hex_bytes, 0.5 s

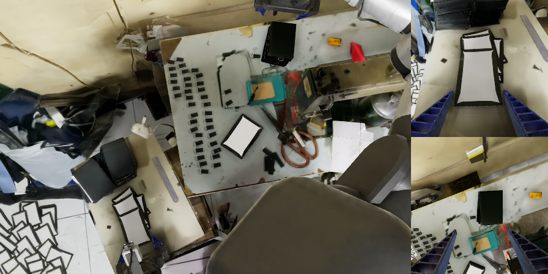R 192 850 501, 2 97 25, 99 1 -13, 83. L -199 1132 -77, -30 66 69, 92 3 38, 83. Camera 1042, 0 98 21, 100 0 0

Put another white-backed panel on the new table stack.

8008008008008008002FF800800800800800800661
